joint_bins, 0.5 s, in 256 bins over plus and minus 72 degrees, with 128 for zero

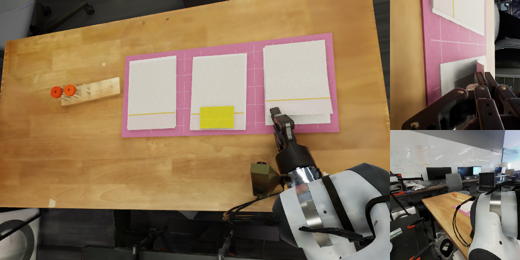R joints -52 37 16 -127 117 131 -72, 565 -217 46, 88 27 -40, 42 -2 91, 2. Camera 425 -196 706, 15 26 -95, 2 -96 -26

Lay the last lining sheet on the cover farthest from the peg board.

128 128 128 128 128 128 128 0
